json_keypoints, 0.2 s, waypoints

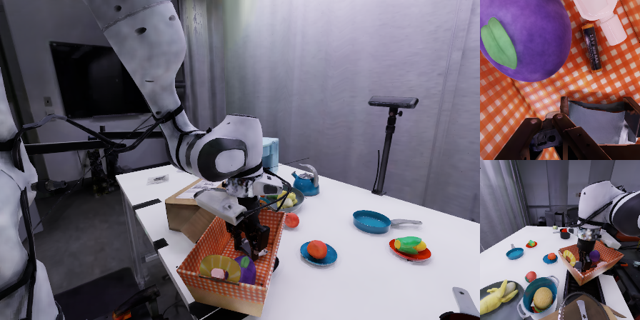R 425 17 57, 0 0 -100, -10 99 1, 58. Camera 117 -400 446, 56 78 -27, 80 -59 -4
{"arm": {"points": [425.4, 16.0, 176.8, 429.0, -22.3, 56.6, 421.1, 55.4, 57.0]}}

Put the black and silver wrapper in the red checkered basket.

{"arm": {"points": [424.0, 15.2, 176.9, 425.0, -3.0, 56.8, 421.2, 34.2, 57.0]}}
